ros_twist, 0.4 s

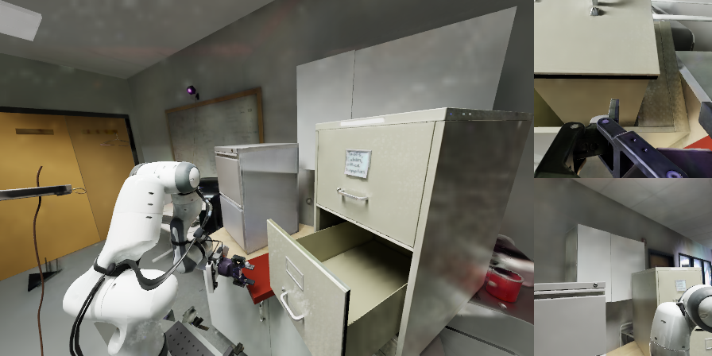R 390 -83 147, 20 -98 -4, -1 4 -100, 76. Camera -89 -497 730, 81 54 -23, 54 -84 -5

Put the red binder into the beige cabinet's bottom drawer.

twist: {linear: {x: 0.017, y: 0.113, z: -0.041}, angular: {x: 0.04, y: 0.01, z: 0.23}}
gripper: {position: 0.076}
